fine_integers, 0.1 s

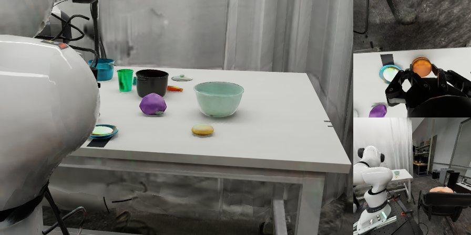R 739 2 35, 0 0 -100, 37 93 0, 65. Camera -411 -131 442, 93 -16 -33, -17 -99 0
73942,187,3468,5835,30867,-45,6518

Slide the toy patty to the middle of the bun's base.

74063,228,3395,5861,30901,-68,2534
